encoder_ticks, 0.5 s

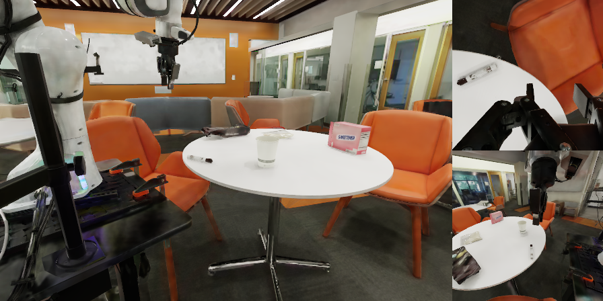R joints 10 -28 2 -150 17 125 3, 379 132 303, 1 24 -97, 3 97 24, 50. Camera -75 -717 332, 64 71 -30, 74 -67 0
2162,1728,2075,339,2247,3471,2084,50

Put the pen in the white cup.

2111,1858,2030,392,2279,3464,2150,50
